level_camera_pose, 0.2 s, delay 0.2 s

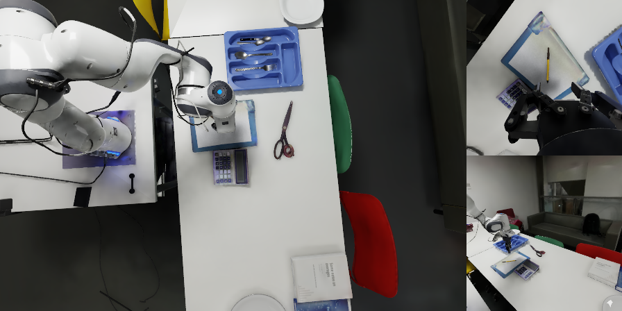R -27 1003 218, 2 100 0, 59 -1 81, 77. Camera 1136, 1 100 6, 100 -1 0
R493751305502600500559499581077

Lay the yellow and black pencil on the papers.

R490750305500600500560500580087
